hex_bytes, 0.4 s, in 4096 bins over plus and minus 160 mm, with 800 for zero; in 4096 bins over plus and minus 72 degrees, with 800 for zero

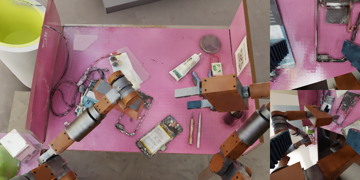R 146 901 343, -88 47 6, 47 88 -3, 88. L -52 1127 384, 0 100 1, 88 0 -47, 88. Camera 1166, 0 92 38, 100 0 0

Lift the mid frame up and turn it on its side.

8008008008008008000008138108217FF804800B57
